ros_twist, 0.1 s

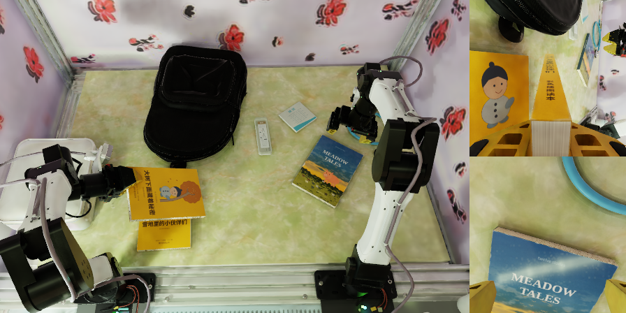R 414 -342 74, 5 7 -100, -30 -95 -8, 79. L 239 250 139, 38 -78 -50, 2 -53 85, 15. Camera -167 6 942, 51 -1 -86, -2 -100 0

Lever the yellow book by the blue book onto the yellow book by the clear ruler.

right_twist: {linear: {x: 0.056, y: -0.028, z: -0.011}, angular: {x: -0.08, y: 0.18, z: -0.44}}
right_gripper: {position: 0.080}
left_twist: {linear: {x: 0.008, y: 0.051, z: -0.042}, angular: {x: -0.03, y: 0.01, z: 0.05}}
left_gripper: {position: 0.000}
